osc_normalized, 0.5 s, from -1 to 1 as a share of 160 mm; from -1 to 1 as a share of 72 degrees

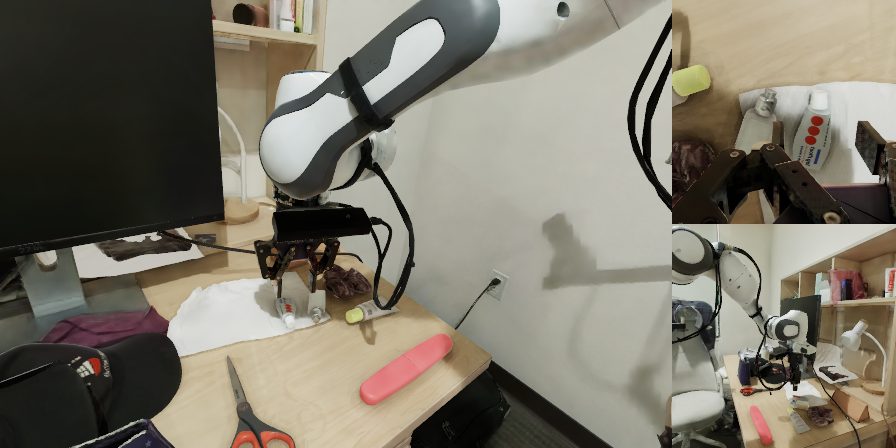R 674 78 78, -2 2 -100, 42 91 1, 57. Camera 314 406 440, 59 -68 -43, -73 -68 9

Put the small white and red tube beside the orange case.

[0.005, 0.002, -0.001, 0.001, 0.003, -0.005, -0.27]
